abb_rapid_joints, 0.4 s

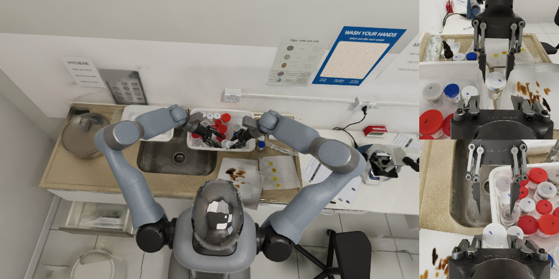R joints -105 -59 59 97 86 -11 -42, 481 -70 143, 4 50 -87, 100 -9 0, 41. L joints 113 66 -59 -89 -95 -10 47, 487 -20 148, -6 -74 -67, -100 8 1, 55. Camera -110 22 1268, 48 2 -88, 6 -100 1
T_ROB_R: MoveAbsJ [-104.5,-59.0,59.1,97.2,86.0,-10.7,-41.8], vmax, fine, tool0;
T_ROB_R: g_MoveTo 40.9;
T_ROB_L: MoveAbsJ [113.0,65.6,-58.8,-88.9,-94.9,-9.9,47.2], vmax, fine, tool0;
T_ROB_L: g_MoveTo 55.4;

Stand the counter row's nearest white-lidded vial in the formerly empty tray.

T_ROB_R: g_MoveTo 22.2;
T_ROB_L: MoveAbsJ [115.5,67.7,-59.6,-89.0,-95.0,-10.3,44.0], vmax, fine, tool0;
T_ROB_L: g_MoveTo 56.2;
